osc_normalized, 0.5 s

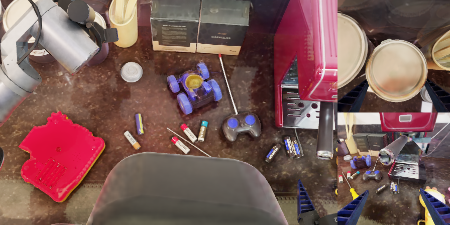R 238 -314 124, 92 27 -28, 28 -96 -1, 103. L 534 222 96, 52 10 -85, 20 -98 0, 103. Camera 61 -13 931, 34 2 -94, 7 -100 0

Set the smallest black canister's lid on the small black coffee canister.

[0.000, 0.000, 0.000, 0.000, 0.000, 0.000, -1.00, 0.004, -0.006, 0.006, 0.000, 0.000, 0.000, -0.85]
